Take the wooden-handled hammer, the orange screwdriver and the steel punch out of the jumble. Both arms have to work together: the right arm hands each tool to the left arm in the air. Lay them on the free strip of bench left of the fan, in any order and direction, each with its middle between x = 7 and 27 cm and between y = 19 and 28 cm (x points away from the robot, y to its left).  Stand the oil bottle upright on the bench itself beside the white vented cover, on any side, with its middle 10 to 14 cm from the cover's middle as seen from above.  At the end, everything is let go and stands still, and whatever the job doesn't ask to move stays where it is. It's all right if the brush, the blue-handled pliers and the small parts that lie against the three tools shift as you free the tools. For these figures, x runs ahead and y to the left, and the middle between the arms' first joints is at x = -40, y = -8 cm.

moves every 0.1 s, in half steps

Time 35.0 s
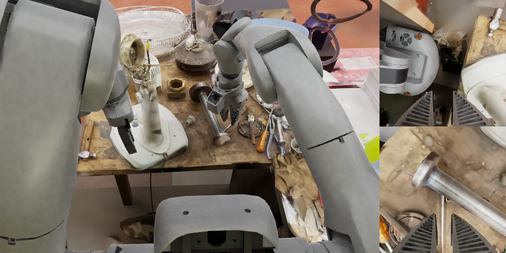C549 R539714434510599512422500563024e553586356 L467671374514599497471507595030e485549305

hold
hold
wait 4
R502508500500500500489
R504516501500500500489
R506518501
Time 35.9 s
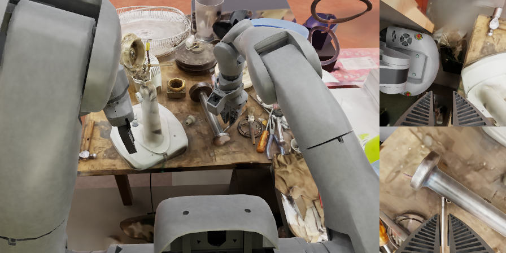C549 R539716434509599512422500563013e553587356 L468671374514599496472507596030e485549305

R506514501
R504508501
R505506503
R505508503
R505508503
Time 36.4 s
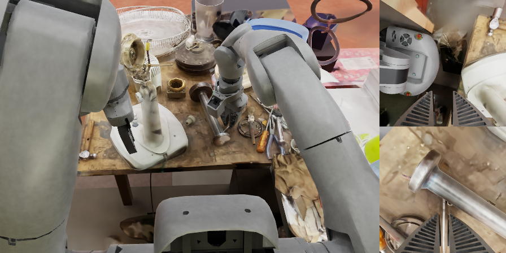C549 R539719434509599512422500563013e553588357 L468671374514599497472507596030e485549305

R503504505
R503504505
R505502503
R505502503
R505500503
